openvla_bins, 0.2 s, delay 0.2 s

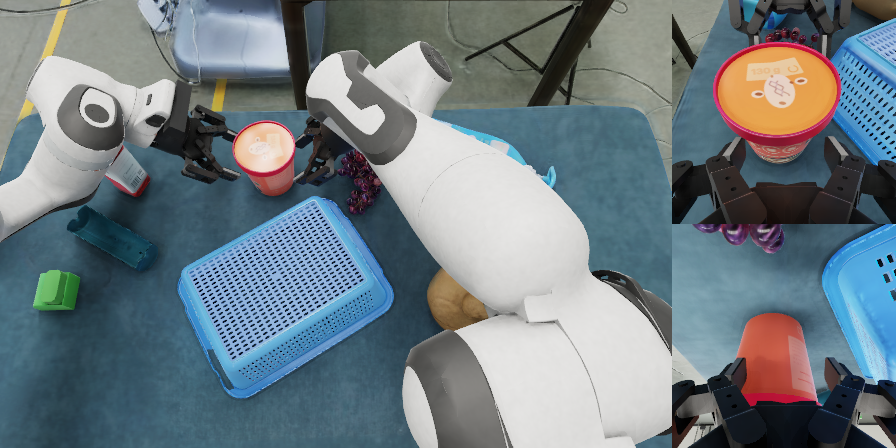R -67 -119 866, -63 32 71, 3 92 -39, 70. L -190 -126 869, 75 27 61, 0 92 -40, 70. Camera 843, -3 -38 -92

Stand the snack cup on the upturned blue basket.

127 128 127 127 128 128 211 129 128 128 128 128 128 209
